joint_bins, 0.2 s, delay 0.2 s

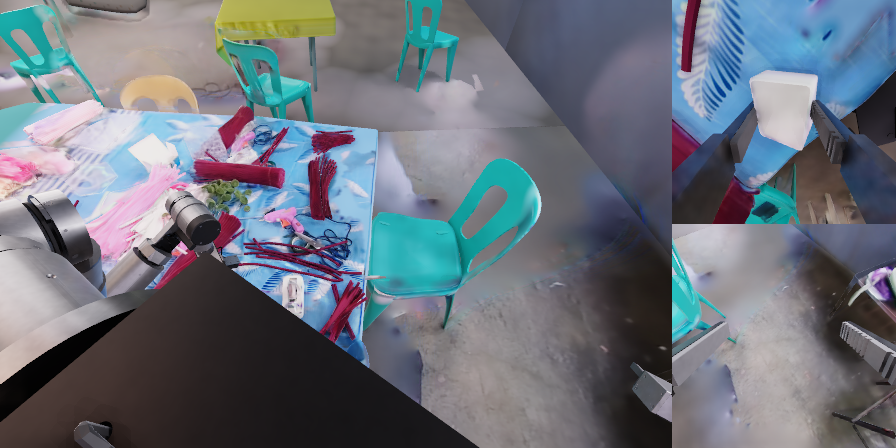R joints 113 -77 -87 -77 16 54 -8, 651 -393 70, 73 0 -68, 0 -100 0, 92. L joints -70 -74 88 -133 -17 113 11, 293 491 43, 0 0 -100, -37 -93 0, 40. Torso joints 629. Base. Head 36 50. Camera 134 35 760, 52 38 -76, 58 -81 -1

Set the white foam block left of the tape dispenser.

128 128 128 128 128 128 128 255 128 128 128 128 128 128 128 160 128 128 128 128 128 128
